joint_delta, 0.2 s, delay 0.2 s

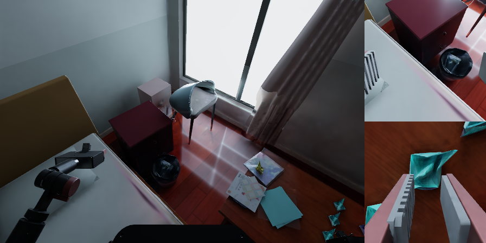R joints 76 -65 -56 -87 33 90 -29, 203 -571 73, 3 7 -100, -4 -100 -7, 17. L joints -81 -87 105 -115 13 58 -19, 549 391 215, 75 -1 -66, 1 -100 2, 70. Torso joints 238. Base. Camera 106 0 881, 69 0 -72, 0 -100 0

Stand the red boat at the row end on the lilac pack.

R352519627525574422395501 B500500497
